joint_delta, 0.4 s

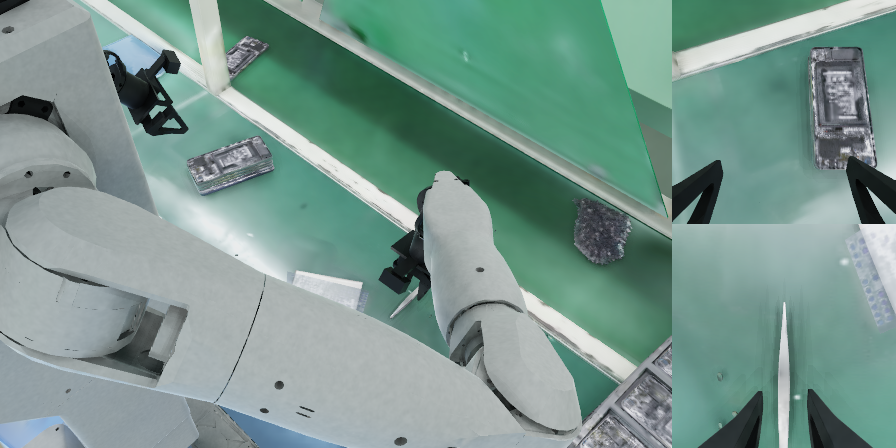R joints -52 -51 83 92 30 49 72, 481 -237 25, -23 -1 -97, -3 100 0, 31. L joints -2 88 -40 -127 82 16 -24, 409 330 130, 58 -21 -79, -33 -94 0, 89. Camera -64 -564 997, 45 43 -78, 69 -72 0

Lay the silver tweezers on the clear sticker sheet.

R479508536485516499471494 L501502501503504502506501
